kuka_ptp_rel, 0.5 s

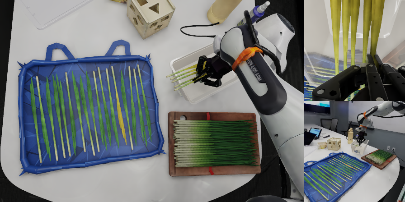R joints -24 46 13 -78 10 106 -137, 652 -96 118, -20 37 -91, -89 -46 0, 7. Camera 435 198 853, 17 -15 -97, -1 -99 15

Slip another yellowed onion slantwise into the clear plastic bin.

PTP_REL {A1 -0.02, A2 -1.14, A3 0.15, A4 -1.24, A5 0.03, A6 0.49, A7 0.12}
GRIP(18.3)
